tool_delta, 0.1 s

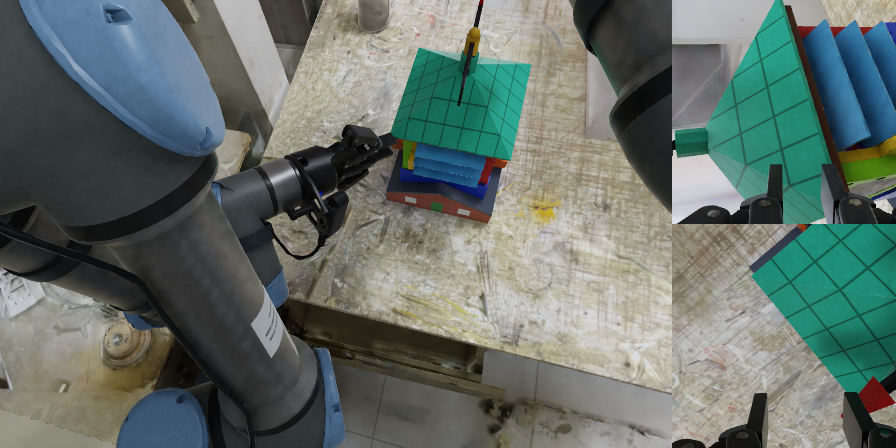R 209 470 604, -8 100 -1, -83 -7 -55, 41. L 3 604 397, 81 32 49, -27 95 -17, 22. Camera 885, -12 91 40, 99 13 0

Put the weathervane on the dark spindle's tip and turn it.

R497488510499499491499 L500500500500500500500
